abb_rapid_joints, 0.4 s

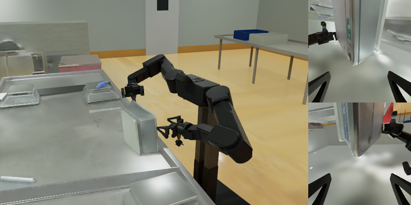R joints -69 107 88 -109 115 -60 28, 349 -338 259, 42 91 -5, -90 42 9, 100. L joints 68 -59 -114 148 -119 -29 -17, 354 53 212, 43 -90 0, 90 43 -12, 99. Torso joints 120. Base. Camera 1083 1244 843, -46 -82 -34, -87 49 0
T_ROB_R: MoveAbsJ [-68.7,106.7,88.2,-108.6,115.2,-60.1,28.3], vmax, fine, tool0;
T_ROB_R: g_MoveTo 99.5;
T_ROB_L: MoveAbsJ [68.2,-59.1,-113.9,148.3,-118.5,-29.1,-16.5], vmax, fine, tool0;
T_ROB_L: g_MoveTo 99.2;
Set_torso [120.0];
Set_base [0.0,0.0,0.0];

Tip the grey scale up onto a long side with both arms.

Stop;
